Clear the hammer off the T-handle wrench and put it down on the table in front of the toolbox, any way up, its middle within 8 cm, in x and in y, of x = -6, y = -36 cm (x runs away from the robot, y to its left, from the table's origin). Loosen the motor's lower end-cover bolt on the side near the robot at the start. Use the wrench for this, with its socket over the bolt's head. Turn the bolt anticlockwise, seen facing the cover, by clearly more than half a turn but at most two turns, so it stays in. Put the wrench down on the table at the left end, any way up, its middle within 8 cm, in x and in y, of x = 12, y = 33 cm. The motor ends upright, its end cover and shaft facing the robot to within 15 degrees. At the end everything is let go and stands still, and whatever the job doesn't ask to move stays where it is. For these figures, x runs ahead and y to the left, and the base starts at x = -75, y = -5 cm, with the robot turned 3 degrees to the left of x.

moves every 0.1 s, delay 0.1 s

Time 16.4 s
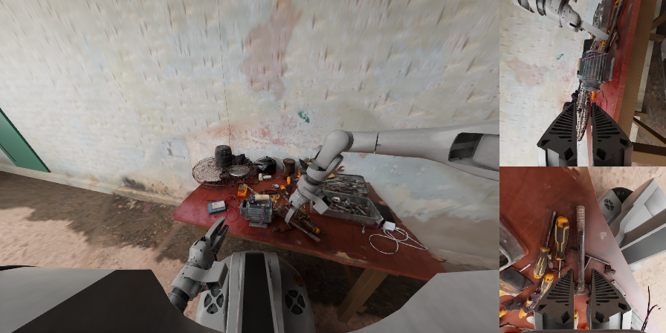C527 R545632372481597517429499430043e614529306 L475616353532500595517598494036e395572222 E500527

R497506506
R498508502
R499509500
R499509500
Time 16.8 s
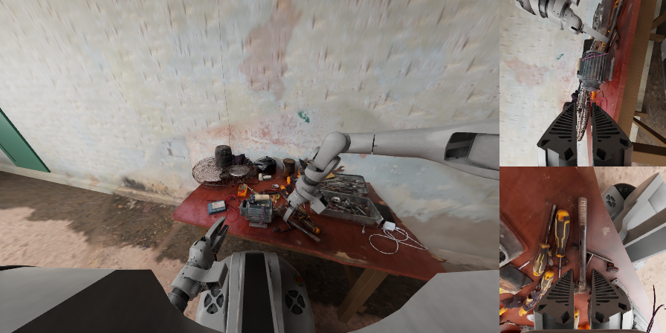C527 R544634374481596518429499430043e614529307 L475616353532500595517598494036e395572222 E500527

R499509500
R499508500
R500505500e499496502
R500503499e500495501
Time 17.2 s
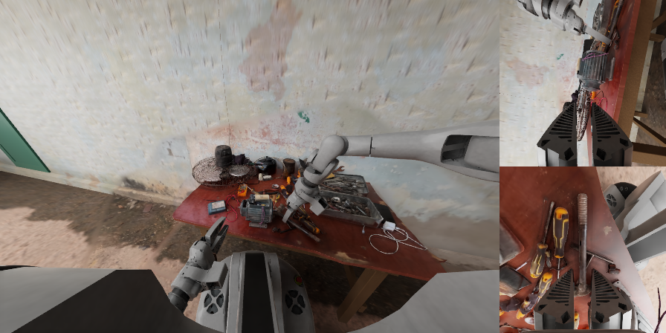C527 R544637373481597517429499430043e613530307 L475616353532500595517598494036e395572222 E500527

R498497504
R498499501
hold
hold
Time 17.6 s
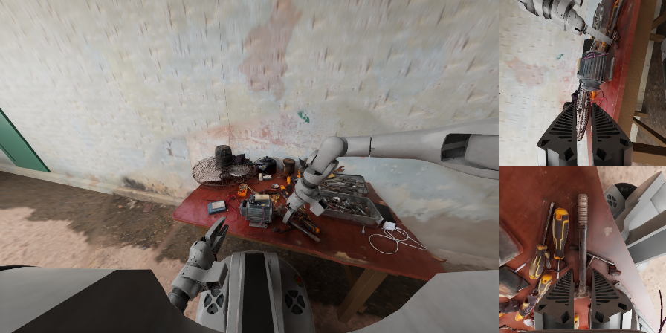C527 R544637374481597518429500429043e613529307 L475616353532500595517598494036e395572222 E500527

R499500500500499500460
R500500500500499500460
R501500501500500500476
R501500501500500499485
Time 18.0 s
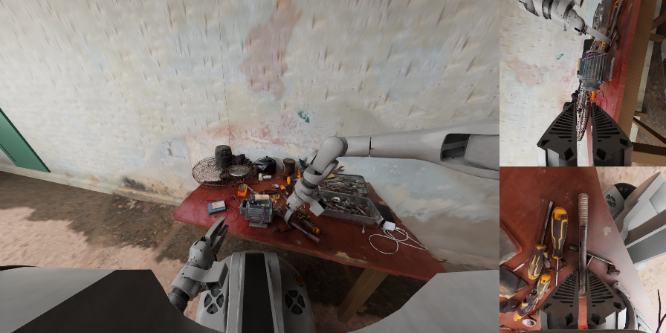C527 R544637374481596518429499429015e613529307 L475616353532500595517598494036e395572222 E500527

R501500501500500499485
R501500500500500500485
R503492497
R506485496
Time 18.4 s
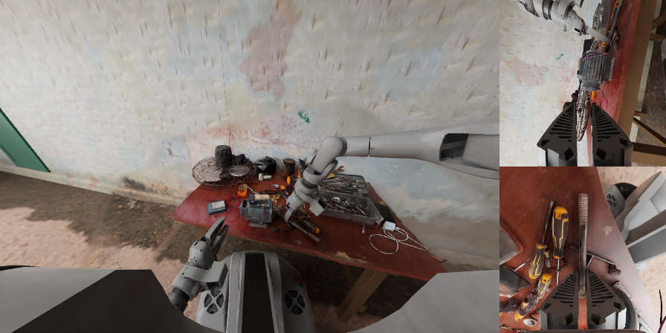C527 R544636374481597518429499429015e613528307 L475616353532500595517598494036e395572222 E500527

R512477495
R517473495
R524471493
R530470493
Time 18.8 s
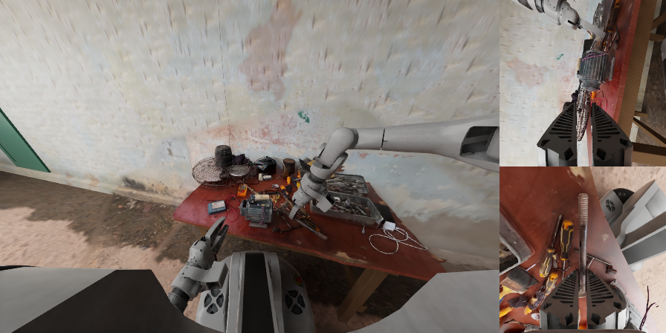C527 R549628371481597517429499429015e617525303 L475616353532500595517598494036e395572222 E500527

R521480498
R508491501e504492495
R501497502e501494499
R498496504
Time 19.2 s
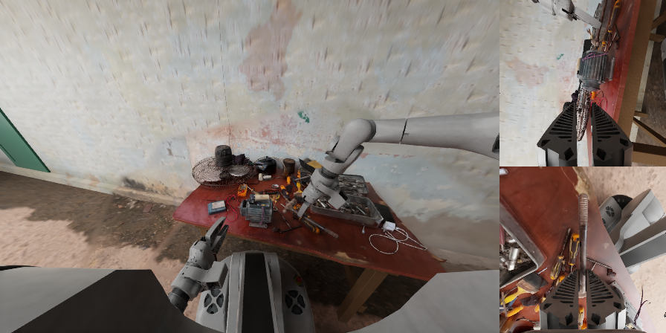C527 R556623368481597517429499429015e621522299 L475616353532500595517598494036e395572222 E500527

R497497504
R498498503
R498499502
R499499502
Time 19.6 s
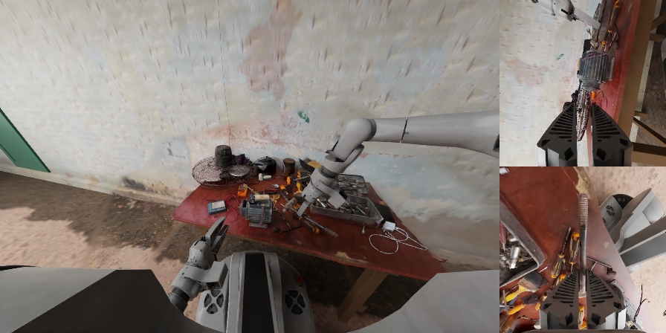C527 R556622369481597518429499429015e621522299 L475616353532500595517598494036e395572222 E500527

hold
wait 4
R509501496500507500490
R518501491500515500490
R523502486500518500490
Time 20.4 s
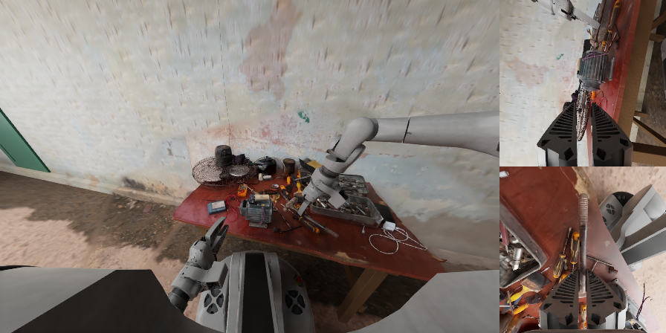C527 R559622368483597520423500437015e622522296 L475616353532500595517598494036e395572222 E500527

R523501487500518500490
R522501488500518500490
R522501488500518501490
R522501488500519501490
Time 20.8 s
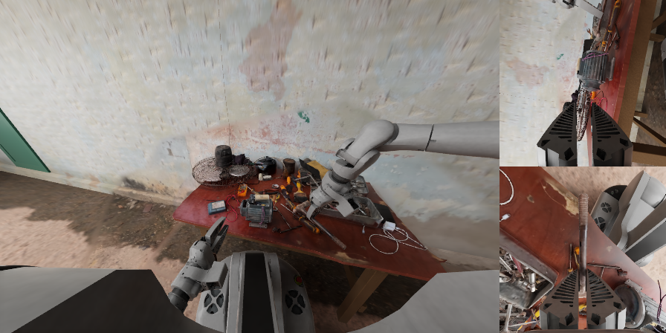C527 R567623364489596524410500455015e627524288 L475616353532500595517598494036e395572222 E500527

R522501487500519501490
R521501487500518500490
R521501486499518500490e506504476
R521501486499519501490
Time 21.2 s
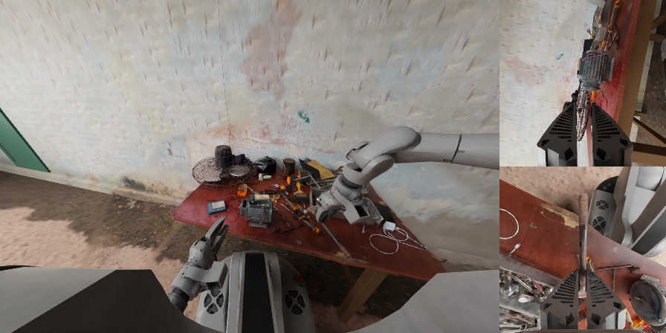C527 R576623360495597526402501480015e630526278 L475616353532500595517598494036e395572222 E500527

R521498490501519501490
R521500488500518501490
R519498489500518501490
R521489501504520500490
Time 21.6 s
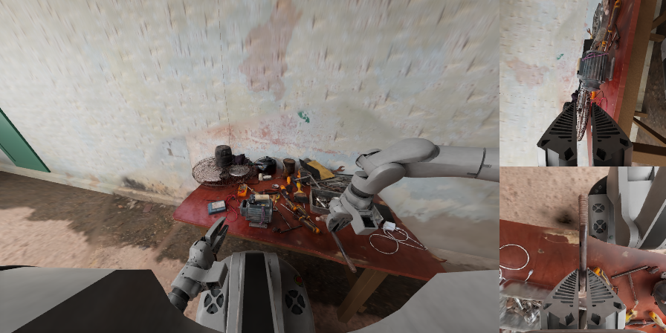C527 R585628351502597522400500505015e632527269 L475616353532500595517598494036e395572222 E500527

R524487506506521500490
R515495509505514501490
R507499515505507501490
R502511505e501492504
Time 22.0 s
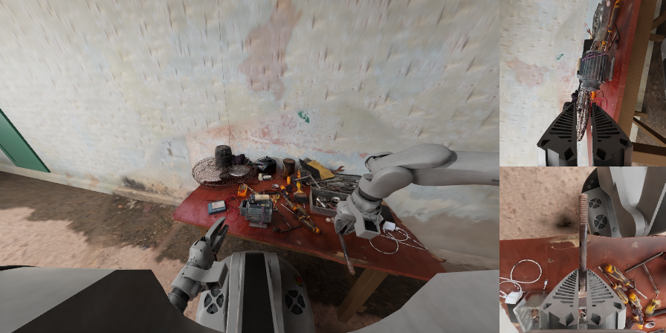C527 R592627352506596526404499527015e632523263 L475616353532500595517598494036e395572222 E500527

R501516496e501491505
R503514495
R502512495499501499490
R501511496
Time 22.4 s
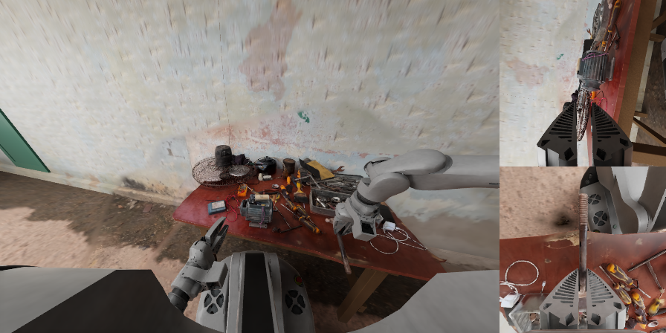C527 R593631352507596526404499528015e632521264 L475616353532500595517598494036e395572222 E500527

R500509496
R500510496
R499509497
R500508497
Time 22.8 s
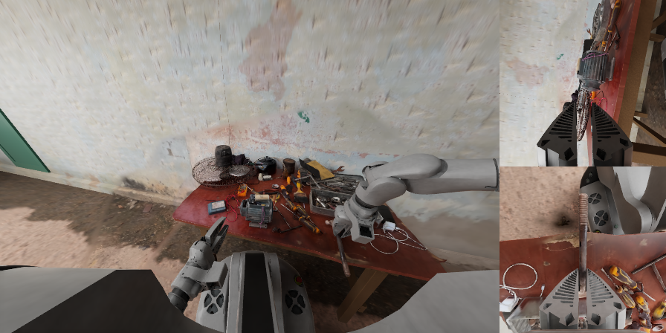C527 R593635352507596526404500528015e632521265 L475616353532500595517598494036e395572222 E500527

R500506497499500500521
R500503497499500500521
R500502497499500500518
R500503496
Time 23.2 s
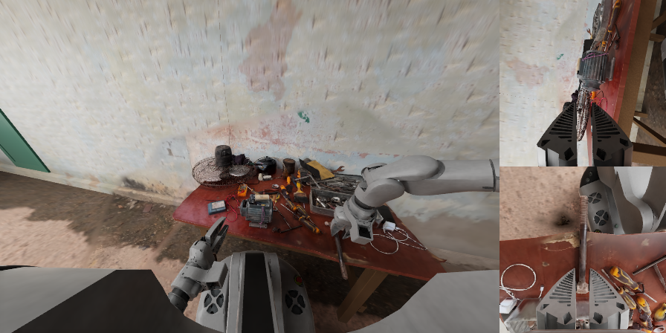C527 R593635352507596526404500528033e632521266 L475616353532500595517598494036e395572222 E500527

R500503496
R499504495
R499503496
R499502497
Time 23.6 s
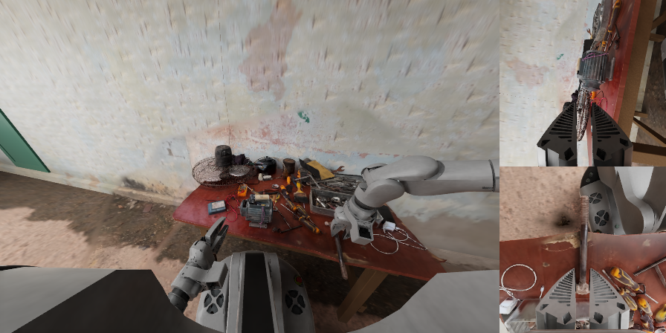C527 R593636352508596526404500529033e632520266 L475616353532500595517598494036e395572222 E500527

R499501498
R499501498
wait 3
R500477499
R500455500
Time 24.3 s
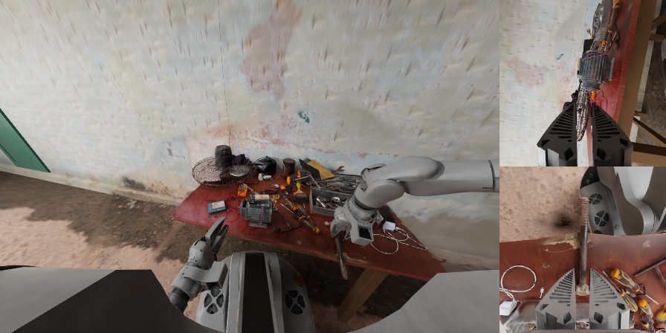C527 R594635349508597523404501529033e632520266 L475616353532500595517598494036e395572222 E500527

R488445513503493501508
R480451516503486501508
R477466515502483500511e500464520
R478481511500481499508
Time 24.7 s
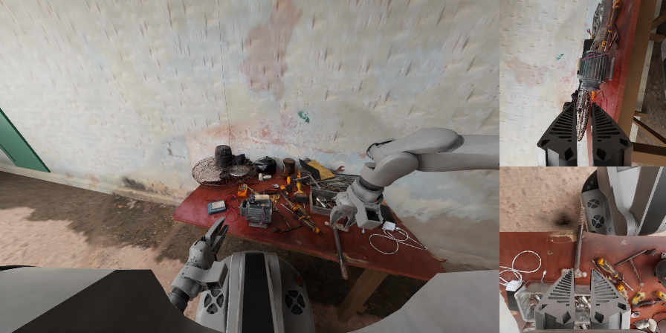C527 R588617354503596527401498517041e632518265 L475616353532500595517598494036e395572222 E500527

R478489507499481498512
R479491506499481498509
R479491508499480498512
R479491509499481498509
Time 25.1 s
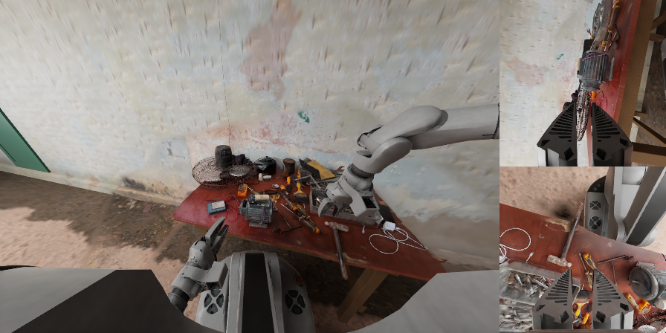C527 R575610358495596527401498486055e630505276 L475616353532500595517598494036e395572222 E500527

R479492509499481498512e490488523
R479491509500481499509e490491522
R479493506499481499512
R478490509499481499509
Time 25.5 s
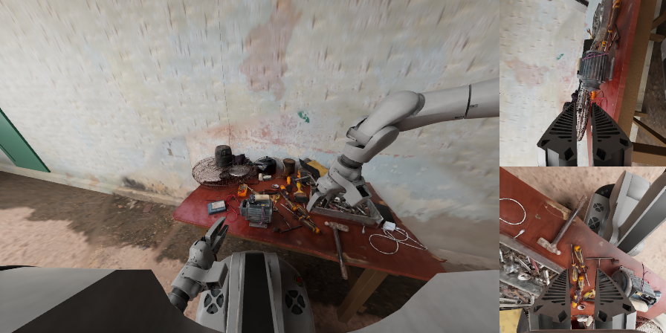C527 R564605362488596524409499460068e625499285 L475616353532500595517598494036e395572222 E500527

R479491510500481498512
R479492509500481498509
R478491509499481499512
R478491509499482499508
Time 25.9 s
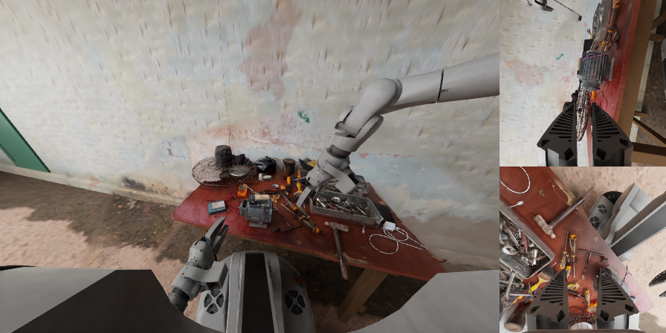C527 R554599366482596520423499436082e619495294 L475616353532500595517598494036e395572222 E500527

R475492509500482499510
R472493510500481499507
R470496510500482499508
R468498510500484499505
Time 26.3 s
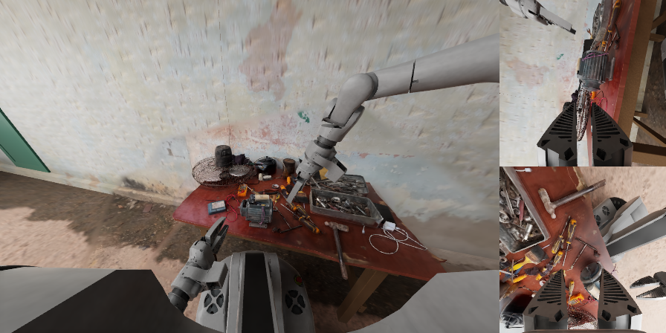C527 R544596369478596515440499420090e613493301 L475616353532500595517598494036e395572222 E500527

R473499509500488500500
R472500510500489500500
R468501511501488500500
R466501511501488500500
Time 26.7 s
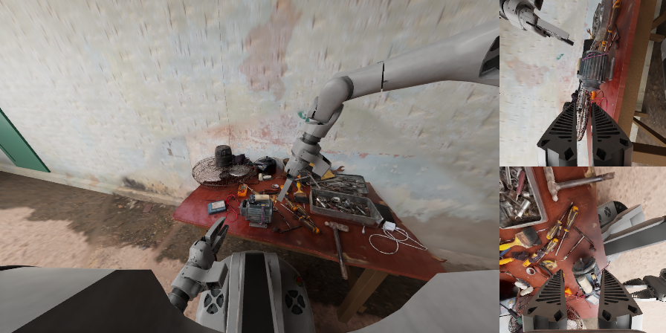C527 R532596372476597510455498411093e605491309 L475616353532500595517598494036e395572222 E500527

R479501507501492500500
R483501507501494500500
R482500508501494500500
R481500507501493500500
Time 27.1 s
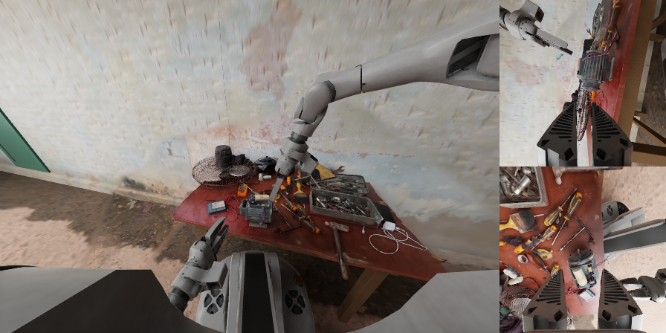C527 R523596374475597507465498406093e598491314 L475616353532500595517598494036e395572222 E500527

R485500506501494500500
R488500506501496500500
R490499506502497500500
R491499505502497500500
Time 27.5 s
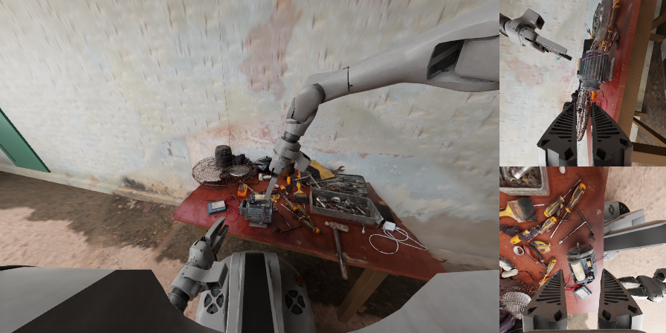C527 R518596375475597506472498404093e593491316 L475616353532500595517598494036e395572222 E500527

R492499505501497500500
R492500505501497500500
R492500505501497500500
R494499504
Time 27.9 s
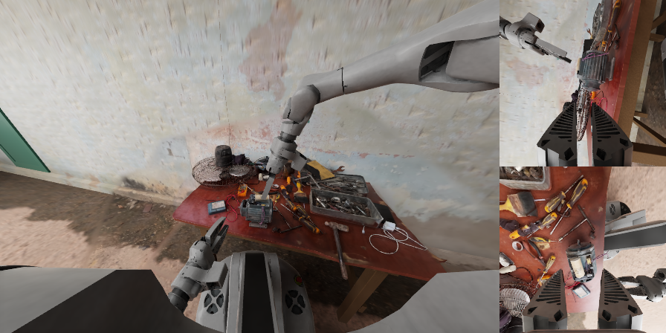C527 R515597376475597505475499403093e591491317 L475616353532500595517598494036e395572222 E500527

R496499504
R498499504
R499499504
R499498503
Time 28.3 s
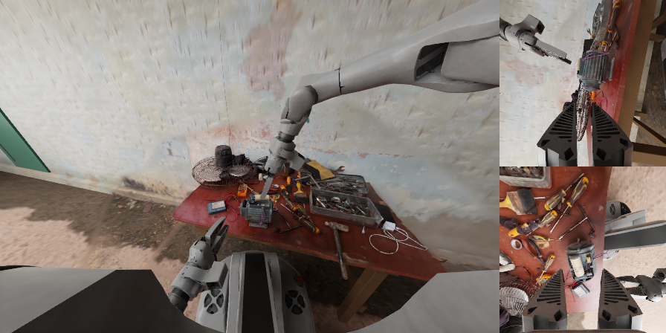C527 R514597376475597505475499403093e590491318 L475616353532500595517598494036e395572222 E500527

R499499503
R499499502
R499499502
hold
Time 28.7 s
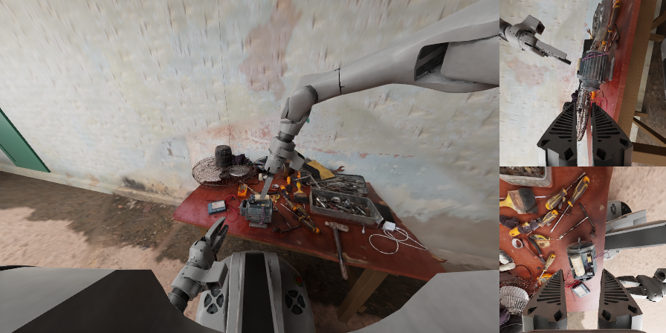C527 R514597377475597505476499403093e590492318 L475616353532500595517598494036e395572222 E500527

hold
R495513503
R491524505
R491526502500501501500
R492522499
R493519498
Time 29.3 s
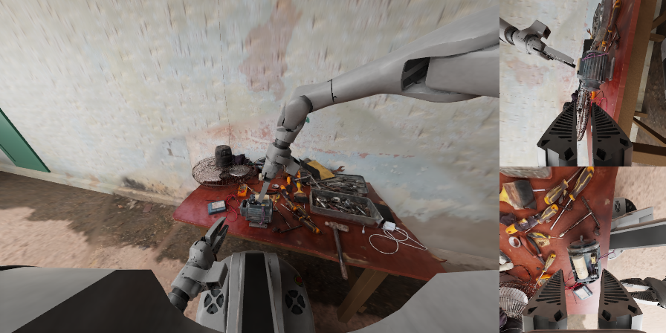C527 R512604379475596507475501403093e588495320 L475616353532500595517598494036e395572222 E500527

R494516498
R496511498
R497509497
R498508498
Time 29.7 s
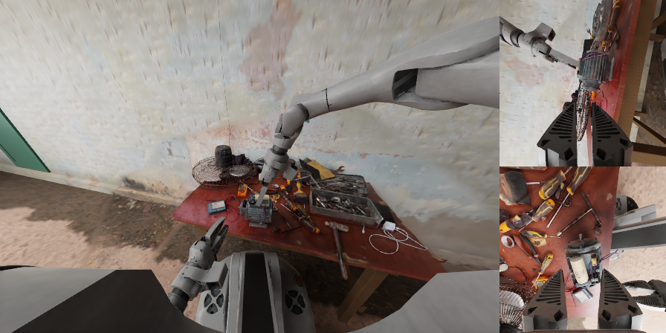C527 R510609379474596507475501403093e587498322 L475616353532500595517598494036e395572222 E500527

R498508498
R498508498
R498509498
R498509498
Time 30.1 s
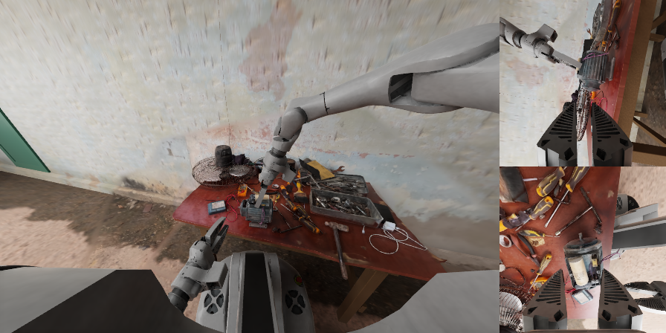C527 R509612380474596507476501403093e587500322 L475616353532500595517598494036e395572222 E500527

R499507498
R500504498
R501503498
R501502498
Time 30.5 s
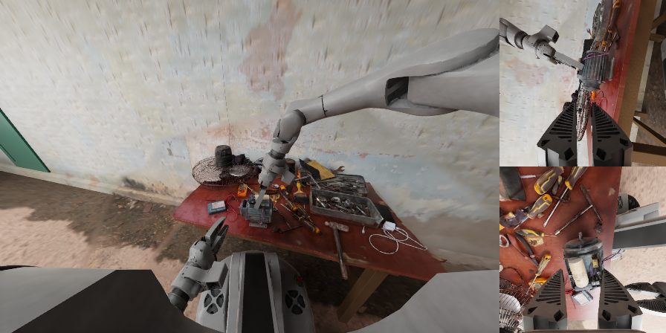C527 R508613380474596507475501403093e586501323 L475616353532500595517598494036e395572222 E500527

R501502498
R501502498
R500501498
hold
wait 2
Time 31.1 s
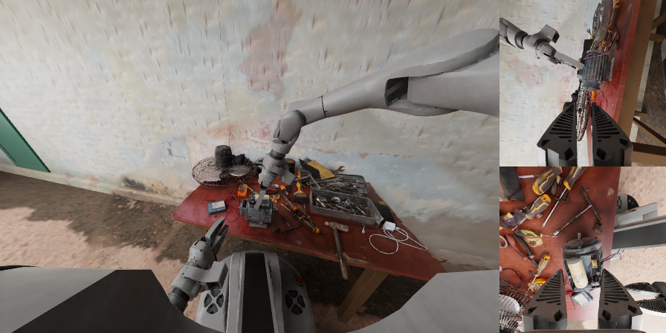C527 R508613379474596507475500403093e586501323 L475616353532500595517598494036e395572222 E500527

hold
R500501500500505499500
R501501500500510499500
R502499500500514499500
R502499500500517500500
R503499501500518500500
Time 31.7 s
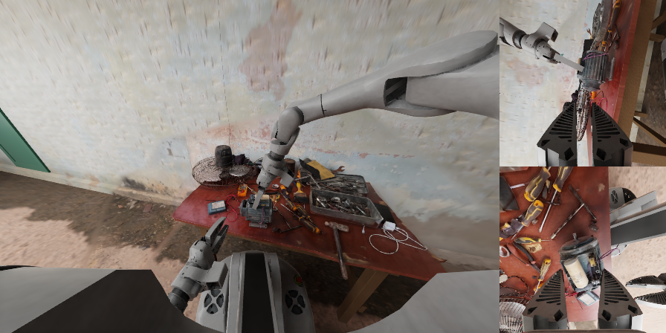C527 R508614379475596511460500409093e586501323 L475616353532500595517598494036e395572222 E500527

R503499502500518499500
R503499502501519499500
R503499501501518499500
R502499501500518500500
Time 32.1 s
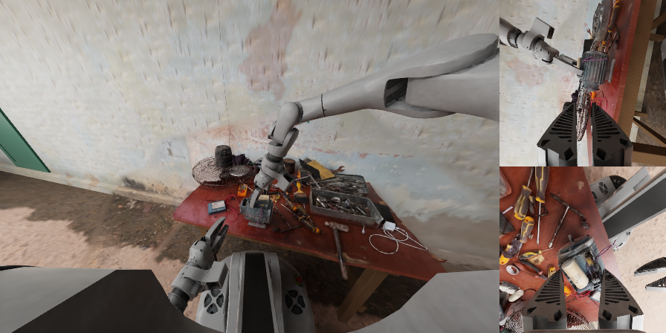C527 R508613380480596518434500425096e586502323 L475616353532500595517598494036e395572222 E500527

R502498501500518500500
R502498501501518499500
R501498502501518499500
R500498502501518500500
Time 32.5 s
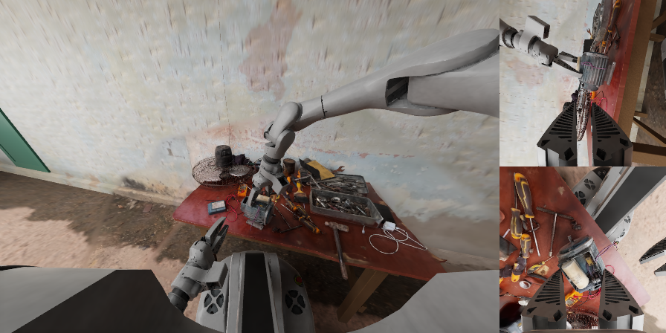C527 R509613380486597522416500446097e586501323 L475616353532500595517598494036e395572222 E500527

R500498502501518500500
R500497502501518500500
R500497502501518499500e498503502
R500497502501519499500e497505502
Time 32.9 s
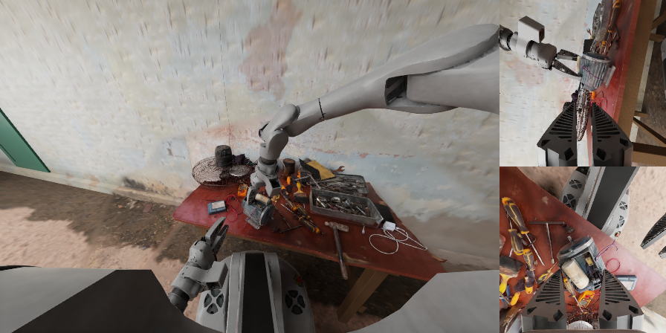C527 R509613380492597525406500467096e585500323 L475616353532500595517598494036e395572222 E500527

R500499502501519500500
R499499501500518501500
R499499500500518501500
R498499500501519500500
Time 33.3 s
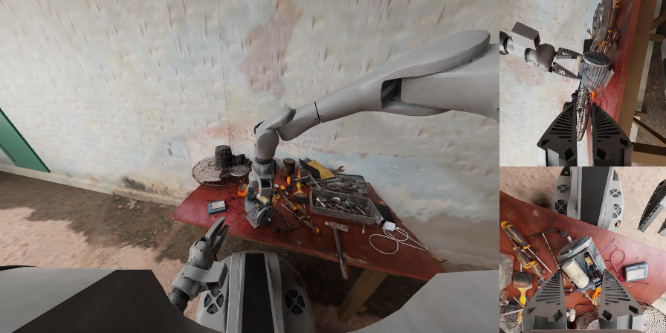C527 R510612381500596526400500497096e583501324 L475616353532500595517598494036e395572222 E500527

R498499500501519500500
R498499500500518500500
R498499500500518500500e483492502
R498499500500518500500e482489501
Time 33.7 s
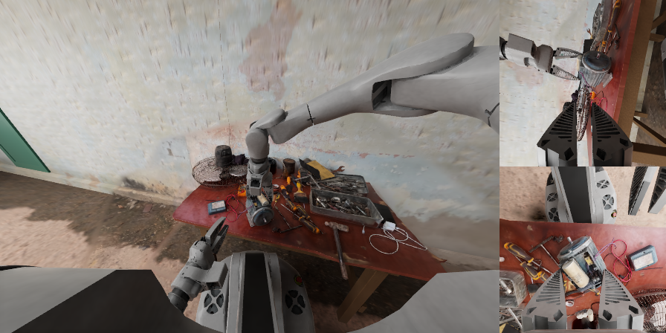C527 R510612381507597525403501525097e578501325 L475616353532500595517598494036e395572222 E500527

R499498501501517500500
R500498501501515500500
R500498502501513500500
R499498501501512500500e485492500
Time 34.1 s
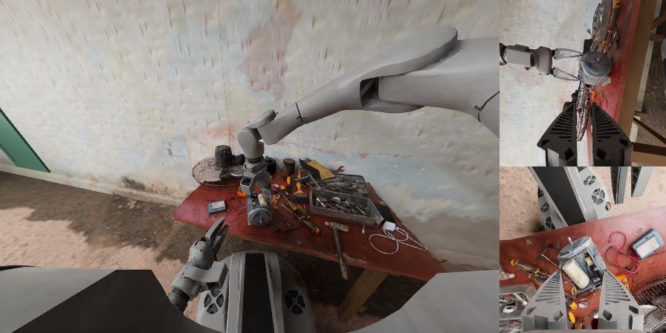C527 R511612381512596524410501543096e573499326 L475616353532500595517598494036e395572222 E500527

R499498501500511500500e484490499
R500500500500500500500 B500500500
R500500500500500500500
R500504499
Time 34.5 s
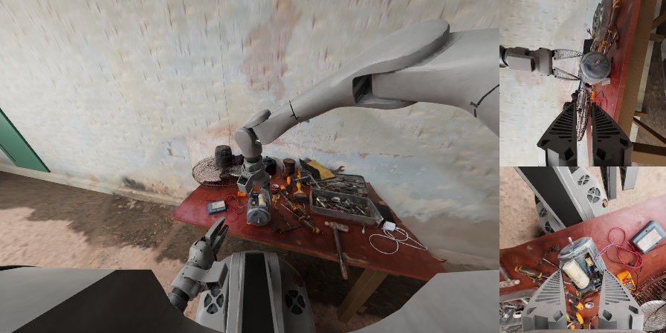C527 R511612381514597522414501550096e570497326 L475616353532500595517598494036e395572222 E500527

R500503501
R500502500
Re503506502
Re503506501
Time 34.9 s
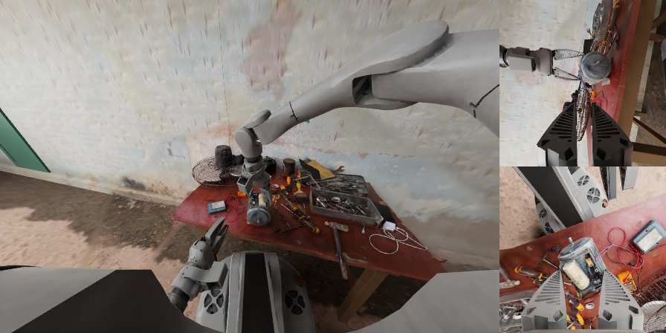C527 R511613381514597522414501552096e570498326 L475616353532500595517598494036e395572222 E500527

R500502500
hold
hold
R499501500500496500504
R499500500500492500500
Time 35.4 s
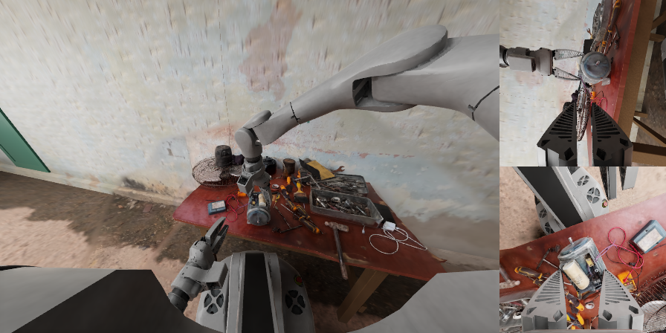C527 R511613381514597522414501551097e571498326 L475616353532500595517598494036e395572222 E500527

R499492499500488500500
R500483500500487500500e507479493
R500473499501485500500e510472489
R497465496501483501500
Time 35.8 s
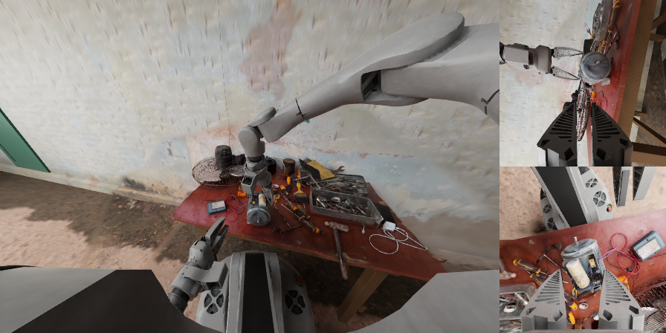C527 R511610379511597522407502538098e574495324 L475616353532500595517598494036e395572222 E500527

R509476498500482501491
R520489501499481501491
R527496501498482500483
R526496501498482501489
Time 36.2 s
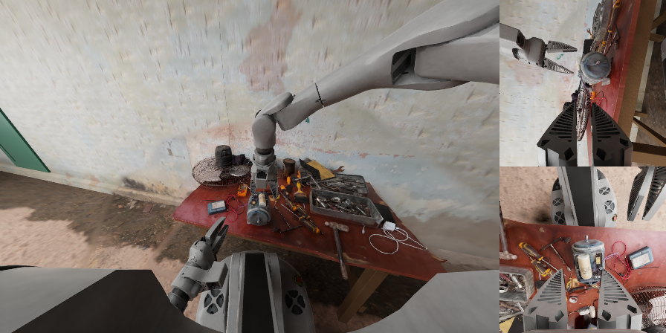C527 R516604378504597523401501513087e582489320 L475616353532500595517598494036e395572222 E500527

R526496501498482501484
R527495501498482500490
R527496501498482500484
R527498501498482501489
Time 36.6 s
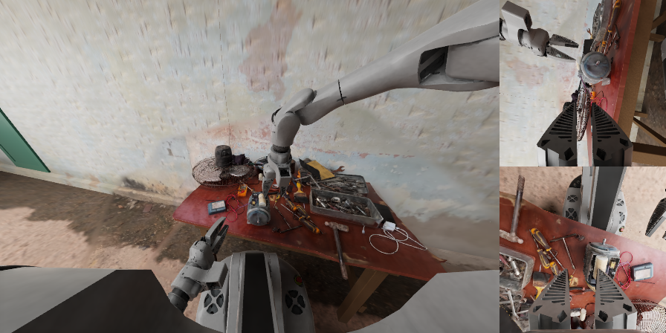C527 R526603378498598521401501487065e592491317 L475616353532500595517598494036e395572222 E500527

R528508500498483501478
R527517498497486500484
R519516496497491500493
R510516498499496500487
